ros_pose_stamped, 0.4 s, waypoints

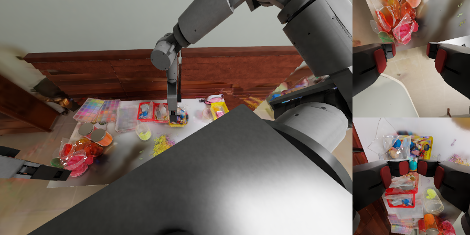R 492 -238 81, 0 -1 -100, -85 53 0, 3. L 447 373 216, -1 2 -100, -71 -70 -1, 106. Base. Head -32 58. Camera 131 -31 726, 44 -28 -85, -53 -85 0
right_pose: {position: {x: 0.4919, y: -0.2376, z: 0.0812}, orientation: {x: 0.486, y: -0.874, z: 0.003, w: 0.002}}
right_gripper: {position: 0.0026}
left_pose: {position: {x: 0.4474, y: 0.3728, z: 0.2160}, orientation: {x: -0.923, y: 0.385, z: 0.006, w: 0.007}}
left_gripper: {position: 0.1060}
base: {forward: 0.0000, left: 0.0000, turn_left: 0.000}
head: {pan: -0.557, tilt: 1.013}

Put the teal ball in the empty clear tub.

right_pose: {position: {x: 0.4894, y: -0.2402, z: 0.1127}, orientation: {x: 0.486, y: -0.874, z: 0.001, w: 0.000}}
right_gripper: {position: 0.0000}
left_pose: {position: {x: 0.4474, y: 0.3727, z: 0.2160}, orientation: {x: -0.923, y: 0.385, z: 0.005, w: 0.006}}
base: {forward: 0.0000, left: 0.0000, turn_left: 0.001}
head: {pan: -0.557, tilt: 1.011}
